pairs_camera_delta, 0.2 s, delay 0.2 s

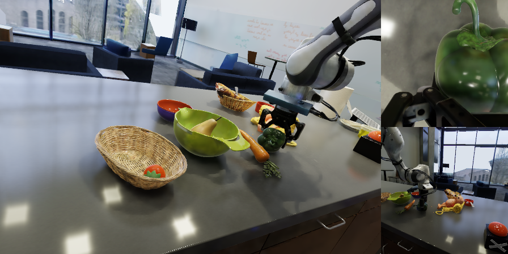R 288 52 790, -23 89 39, -74 -42 52, 73. Camera 314, 23 -89 -39

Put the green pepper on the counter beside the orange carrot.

position x=+1 y=+0 z=-2 rotation rx=-0.1 ry=+0.0 rz=+0.0 grip=+15
